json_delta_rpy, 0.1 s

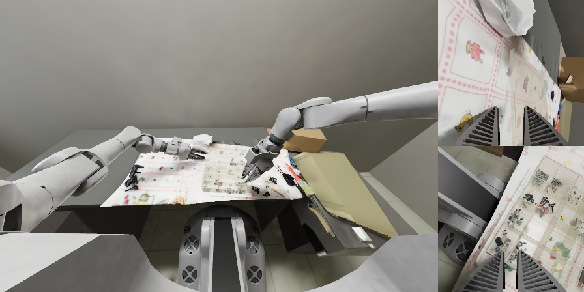R 231 -107 80, -7 33 -94, 88 46 10, 17. L 436 113 33, 26 -81 -52, 14 -51 85, 35. Base. Camera -108 26 596, 75 0 -67, 0 -100 1

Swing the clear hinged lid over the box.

{"right": {"position": {"x": -6.4, "y": -2.2, "z": 1.3}, "rotation": {"roll": 1.9, "pitch": 1.4, "yaw": -5.6}, "grip": 0.14}, "left": {"position": {"x": -0.6, "y": -3.4, "z": -0.2}, "grip": 0.30}}
